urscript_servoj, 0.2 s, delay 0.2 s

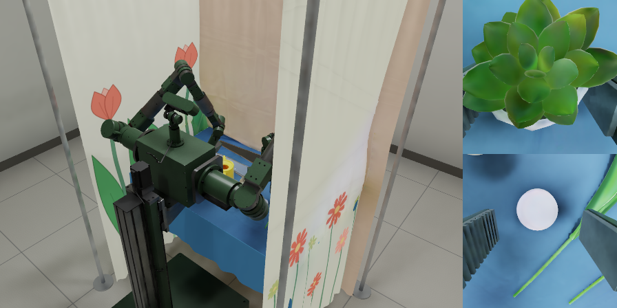R joints 35 89 -48 -104 126 43 17, 349 -185 71, 1 0 -100, 82 -58 1, 63. L joints -52 116 72 -109 25 -44 40, 361 238 35, 1 47 -88, 100 0 1, 63. Camera -865 -1010 1289, 63 53 -56, 64 -76 0
servoj([0.6069, 1.5572, -0.8421, -1.8133, 2.1909, 0.7525, 0.2963]) # right
rq_move(68) # right
servoj([-0.9135, 2.0224, 1.2488, -1.9035, 0.4332, -0.7657, 0.6945]) # left
rq_move(68) # left

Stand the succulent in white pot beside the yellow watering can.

rq_move(70) # right
servoj([-0.8945, 1.9959, 1.2322, -1.8981, 0.4787, -0.7784, 0.6580]) # left
rq_move(3) # left
